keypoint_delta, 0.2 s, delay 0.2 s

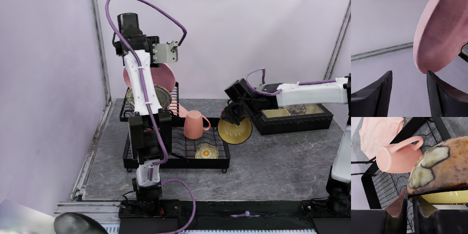R 189 598 916, -13 56 82, 63 68 -37, 6. L -117 360 933, 23 40 89, 2 91 -42, 43. Camera 790, 0 55 83, 100 0 0

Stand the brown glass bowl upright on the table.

R555475518505545468493534465 L500500500500496502500504498
